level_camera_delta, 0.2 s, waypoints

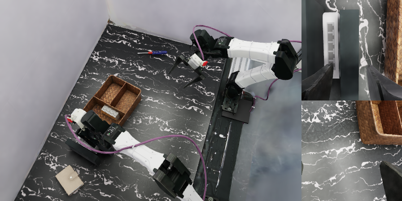R 122 985 622, -69 33 -65, -72 -41 56, 90. L -252 1042 377, -61 72 34, 48 0 88, 41. Camera 1166, 0 89 46, 100 0 0

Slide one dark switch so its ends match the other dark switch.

R500500500500500500501 L498512502501500501499
